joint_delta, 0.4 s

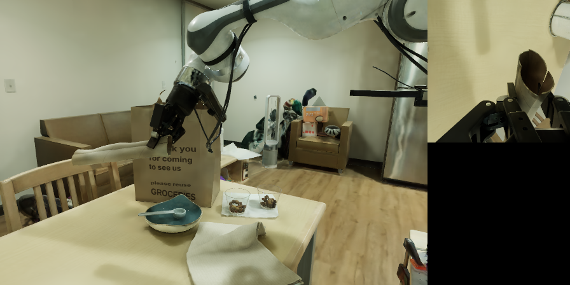R joints 21 29 -13 -85 51 118 -20, 711 268 289, 10 62 -78, -17 78 61, 30. Camera 218 751 453, 54 -81 -22, -83 -55 1

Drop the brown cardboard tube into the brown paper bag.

R487360459381535444784501
